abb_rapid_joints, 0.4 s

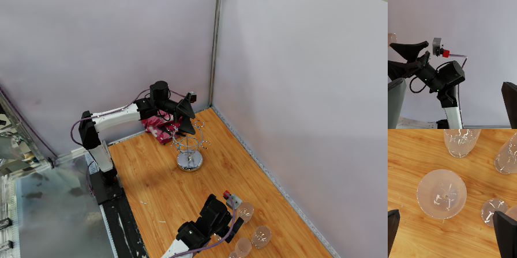R joints 18 74 67 -30 1 -1, 353 -190 238, 75 24 -61, 31 -95 1, 92. L joints -1 87 84 1 56 -87, 396 141 436, 56 -83 -2, 1 -1 100, 92. Camera 88 -442 1174, 31 57 -76, 88 -47 0
T_ROB_R: MoveAbsJ [18.2,73.8,66.5,-29.7,0.8,-0.9], vmax, fine, tool0;
T_ROB_R: g_MoveTo 92.2;
T_ROB_L: MoveAbsJ [-0.9,86.8,83.7,0.6,55.6,-87.1], vmax, fine, tool0;
T_ROB_L: g_MoveTo 91.8;

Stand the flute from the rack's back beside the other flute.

T_ROB_R: MoveAbsJ [18.3,53.9,62.4,-34.1,0.8,-0.6], vmax, fine, tool0;
T_ROB_R: g_MoveTo 93.0;
T_ROB_L: g_MoveTo 93.0;
